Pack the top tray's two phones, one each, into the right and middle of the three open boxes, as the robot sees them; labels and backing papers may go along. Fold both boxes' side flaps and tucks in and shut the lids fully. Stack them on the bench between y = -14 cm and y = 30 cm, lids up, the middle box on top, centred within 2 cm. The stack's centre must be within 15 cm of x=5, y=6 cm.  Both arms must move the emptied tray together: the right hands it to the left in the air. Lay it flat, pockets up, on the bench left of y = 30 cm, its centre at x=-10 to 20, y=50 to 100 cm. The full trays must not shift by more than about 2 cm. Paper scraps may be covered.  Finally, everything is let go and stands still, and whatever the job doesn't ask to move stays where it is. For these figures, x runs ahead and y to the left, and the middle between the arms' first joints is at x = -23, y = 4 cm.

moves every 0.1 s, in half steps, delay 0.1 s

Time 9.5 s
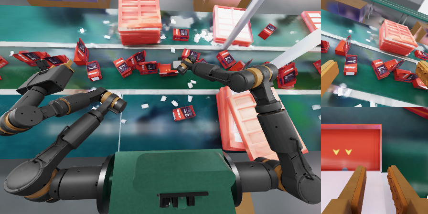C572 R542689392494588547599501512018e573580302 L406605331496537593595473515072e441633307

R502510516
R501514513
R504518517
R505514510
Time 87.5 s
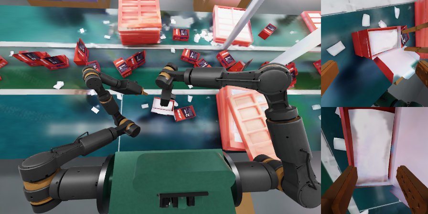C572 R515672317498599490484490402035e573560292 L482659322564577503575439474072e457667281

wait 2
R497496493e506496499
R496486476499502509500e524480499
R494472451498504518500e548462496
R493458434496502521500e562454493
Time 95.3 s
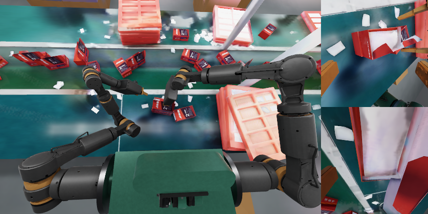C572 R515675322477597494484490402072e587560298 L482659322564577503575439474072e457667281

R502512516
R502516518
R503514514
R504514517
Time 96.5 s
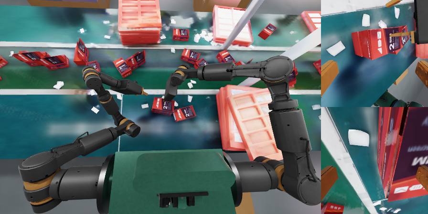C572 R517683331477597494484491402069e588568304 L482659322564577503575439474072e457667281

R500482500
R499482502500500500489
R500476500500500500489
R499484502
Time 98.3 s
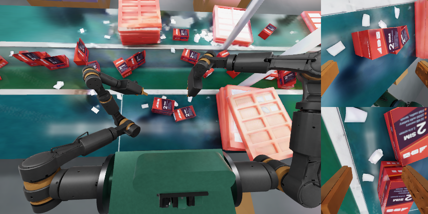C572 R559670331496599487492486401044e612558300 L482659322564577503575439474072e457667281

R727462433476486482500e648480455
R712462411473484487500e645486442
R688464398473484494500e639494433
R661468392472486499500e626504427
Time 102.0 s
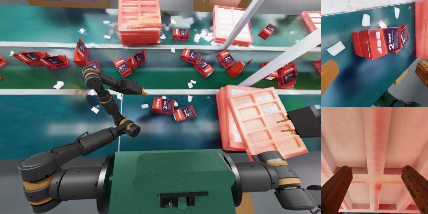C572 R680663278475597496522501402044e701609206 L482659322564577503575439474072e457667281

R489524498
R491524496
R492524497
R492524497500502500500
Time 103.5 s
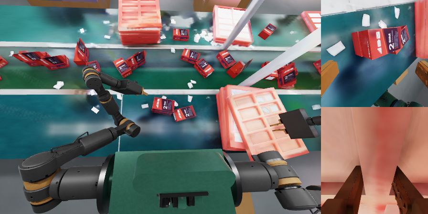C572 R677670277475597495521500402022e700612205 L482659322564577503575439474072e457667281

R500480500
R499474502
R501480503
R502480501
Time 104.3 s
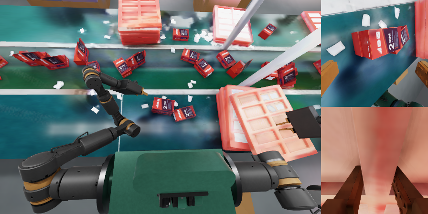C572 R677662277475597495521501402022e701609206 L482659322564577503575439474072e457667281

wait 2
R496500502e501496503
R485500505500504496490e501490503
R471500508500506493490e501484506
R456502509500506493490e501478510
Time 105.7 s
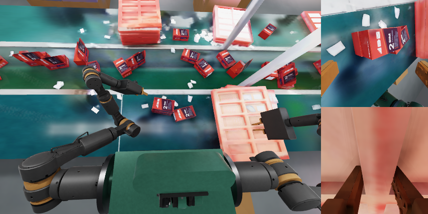C572 R638663275479598501505502400022e701595214 L482659322564577503575439474072e457667281

R428498460497502508490e498484518
R445498467497500505490e500488514
R468498479498500503490e500490512
R490500493e501498503
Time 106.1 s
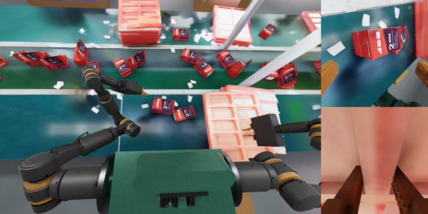C572 R624662268475597499503500400022e700592218 L482659322564577503575439474072e457667281

hold
hold
hold
hold
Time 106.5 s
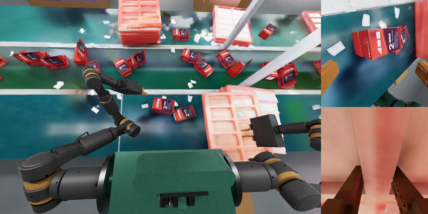C572 R623663268474597499503500400022e700590219 L482659322564577503575439474072e457667281

R495498504e500490512
R486496515499494497490e494466542
R474496529499484494490e485436578
R461498539499478494490e469416606
R447500544499476494490e453410624
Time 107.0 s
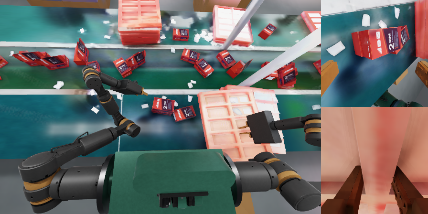C572 R618662272476597497510500400022e697582230 L482659322564577503575439474072e457667281

R436504540497474493490e436414635
R432510532497474493490e423424629
R433514523498476496490e421438611
R444512516498482496490e431458584
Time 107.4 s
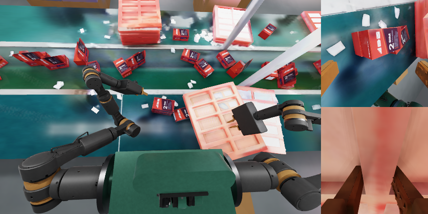C572 R604663280480598492528498404022e685565255 L482659322564577503575439474072e457667281

R468508508498490496490e457478551
R487504501e484492518
hold
hold
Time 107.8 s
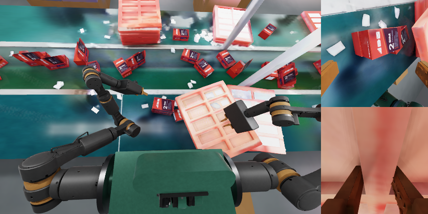C572 R598664282482598489535496406022e676560266 L482659322564577503575439474072e457667281

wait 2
R493500510e493496507
R473500530500508500490e467484529
R445498552501518498490e432468554
R417498570504520498490e399458571
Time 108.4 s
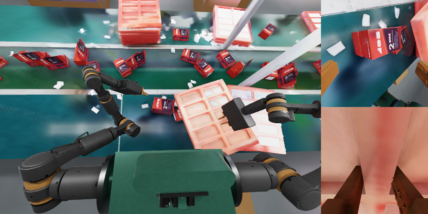C572 R594664286481598490529496404022e670557270 L482659322564577503575439474072e457667281

R388500577504522500490e372458577
R368500572503522502490e359464571
R358500558502520504490e355472558
R361500541503518507490e366482542
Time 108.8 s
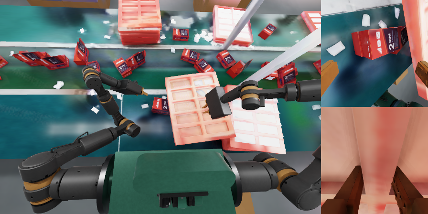C572 R568664302478598496511499401022e644550285 L482659322564577503575439474072e457667281

R385502526503512507490e394490527
R431502510501506503490e436496514
R475502503e475498505
R496500500
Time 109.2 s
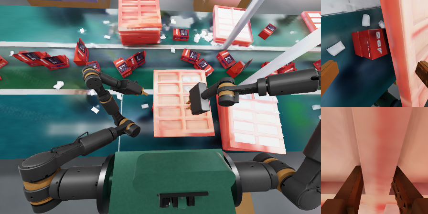C572 R547664307475597499503500400022e625547290 L482659322564577503575439474072e457667281

hold
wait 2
L508496503504506500500e501496503
L531484511514522504500e499486513
L561470516525540509500e499472528
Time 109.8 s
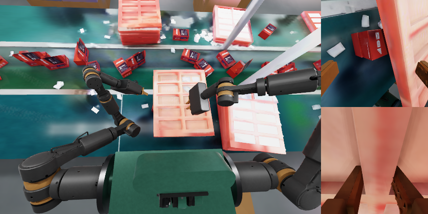C572 R547664307475597499503500400022e624547290 L484658323563577502574440469072e457666282

L583462516535556516500e500460536
L598462511540566519500e502448542
L604470505541572522500e501440543
L598484499540572526500e502436542
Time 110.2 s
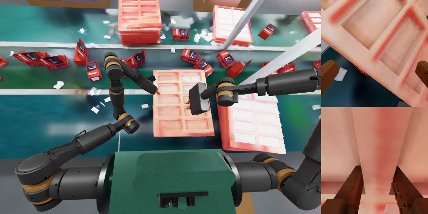C572 R547664307475597499503500400022e624547290 L503651325554584498554463424072e457657290

L585498498536566528500e502434537
L569510497529558528500e502438530
L549516501522548524500e504446524
L531516503517534518500e501460517
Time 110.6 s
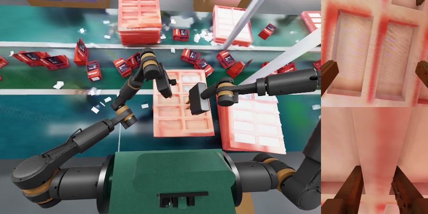C572 R547664307475597499503500400022e624547290 L521651325535594498514493401072e457644297

L515512503510518511500e501476510
L503504502504506505500e501490503
hold
hold
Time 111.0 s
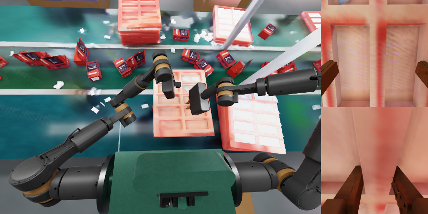C572 R547664307475597499503500400022e624547290 L524653325528596501502500400072e457640299

hold
hold
L503512499500500500492
L506522499500500500492
L503526499500500500489
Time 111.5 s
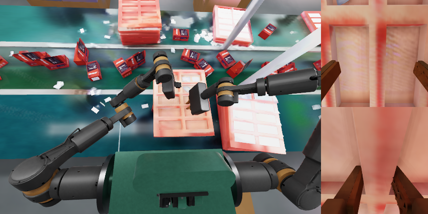C572 R547664307475597499503500400022e624547290 L525654325528596501502500400067e457641299

L503526499500500500491
L504526498500500500489
L504526498500500500491
L504528498500500500488
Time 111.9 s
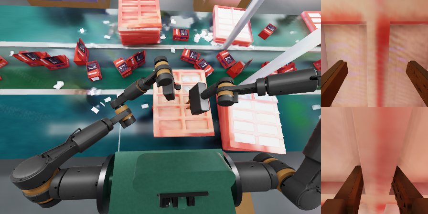C572 R547664307475597499503500400022e624547290 L526660325528596501502500400053e456644298

L506526499502500501490
L503514499500500500460
L500504500500500500460e504508493
L500500500500500500466e506504494
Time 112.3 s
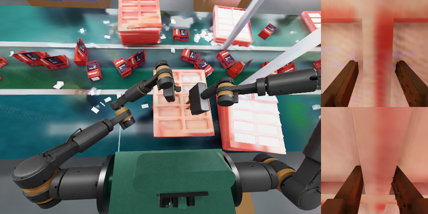C572 R547664307475597499502500400022e624547290 L526664325528596502502501400028e456647297

L501500498500500500478
L500500500500500500479
L500500500500500500479
L500500500500498500479
R490494501 L488494500
R481486500 L481486500
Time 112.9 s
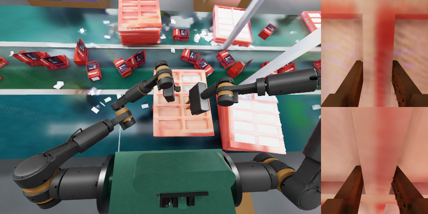C572 R547664307475597499502500400022e624547290 L526664325527596502502501400022e456647296

R484488499 L486488500
R483490501 L486488500
R478486500 L480486501
R486488500 L486490500
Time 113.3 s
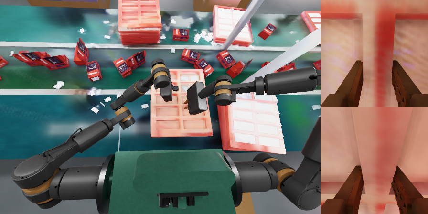C572 R543661306475597499502499400022e622547291 L522662324527596502502501400022e455647297

R484488499 L486488500
R478486500 L481484500
R484490502 L486488500
R484488499 L486490500
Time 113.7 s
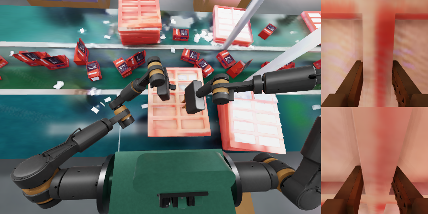C572 R540658306475597499502500400022e620547290 L518659324527596502502501400022e454647298

R479484499 L481486500
R483490501 L486488500
R493496500 L494496501
hold
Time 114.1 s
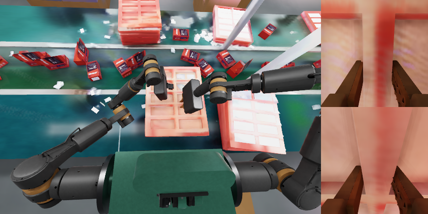C572 R537656306475597499502500400022e618546290 L515657324527596502502501400022e453647298

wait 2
R500500500502500501521
R500500500502500501521
R499500502500500500515
R500500500
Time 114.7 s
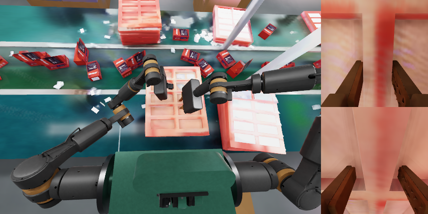C572 R536656307474597500502500400040e618546290 L515657324527596502503501400022e453647298

hold
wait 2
R500488500
R500476500
R500480500
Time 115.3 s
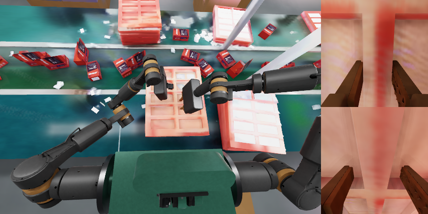C572 R536654306474597499503500400042e619546290 L515657324527596502503501400022e453647298

R499480502
R499474502
R500480500
R500480500
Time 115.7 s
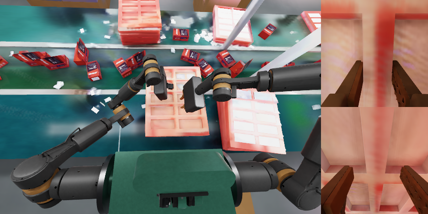C572 R536650306474597499503500400042e620544288 L515657324527596502503501400022e453647298

R500474500e499484483
R499480502e496484481
R501492503
hold
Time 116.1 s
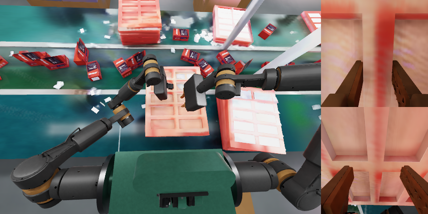C572 R536645306474596500503500400042e621542286 L515657324527596502503501400022e452647299

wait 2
L493502503e493502503
L475512510498500499490e474512507
L450526518495500497490e450524511
L424536525495498497490e425534513
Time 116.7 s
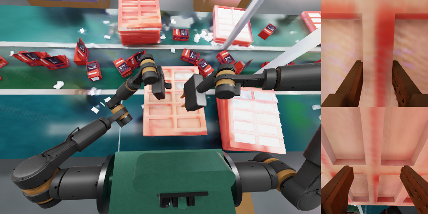C572 R536645306474596500503500400042e621542286 L511658326528596501502500400022e448649300

L399542530495496497490e403540513
L382544528495496497490e382542509
L366542523496494495490e367538502
L353538514498496496490e354534494
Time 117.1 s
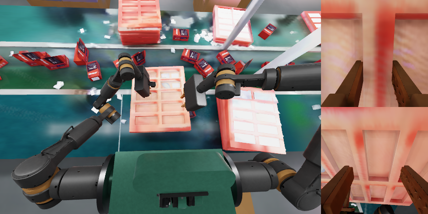C572 R536645306474596500503500400042e621542286 L489667331532595498504496400022e426656302

L346532503e347526482
L343524491502496501490e347514472
L348514480e349504461
L357508471502500504490e357494455
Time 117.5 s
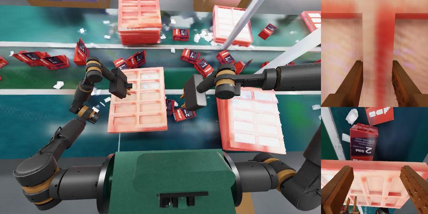C572 R536645306474596500503500400042e621542286 L457673330533594498505496400022e394661297

L369502463506502506490e370484451
L386496459505502508490e385478449
L403494459505502508490e405472452
L424492463503502507490e425474458
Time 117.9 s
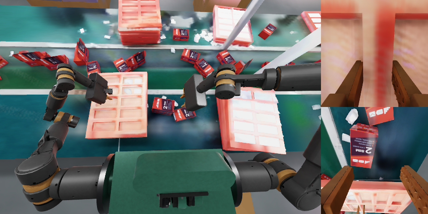C572 R536645306474596500503500400042e621542286 L431672322530596500503499400022e368658288

L446494472501502506490e447478471
L472496484e470486483
L487500494e490494493
L498500499
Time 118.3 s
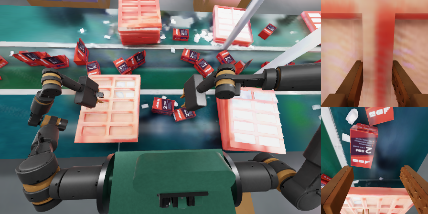C572 R536645306474596500503500400042e621542286 L421671317527596501502500400022e357654282

L500500500
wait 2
L497506498e498504496
L482520495498500496490e487516475
L462538489495498492490e475530446
